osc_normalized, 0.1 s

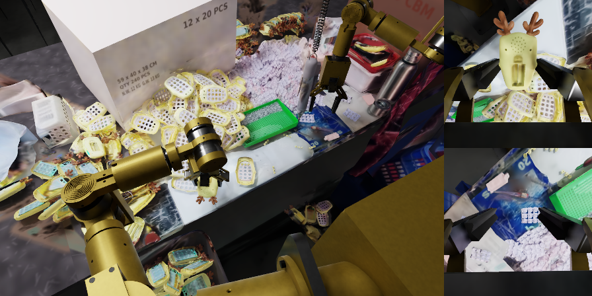R 497 -360 64, -14 9 -99, 55 83 0, 77. L 407 183 68, 16 -9 -98, 49 87 0, 66. Camera -33 356 927, 52 -26 -81, -46 -89 0

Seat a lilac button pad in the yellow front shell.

[0.055, 0.034, -0.050, 0.003, 0.003, 0.019, -0.71, 0.000, 0.000, 0.000, 0.000, 0.000, 0.000, -0.21]
